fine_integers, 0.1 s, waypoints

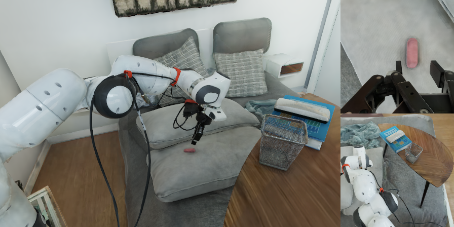R 710 37 -242, -27 22 -94, 78 63 -8, 46. Camera 134 -515 391, 53 67 -51, 76 -65 -7
70953,3658,-24240,-12217,-25103,-1084,4564

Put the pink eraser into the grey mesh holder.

70554,4137,-26306,-12196,-25204,-1012,4643
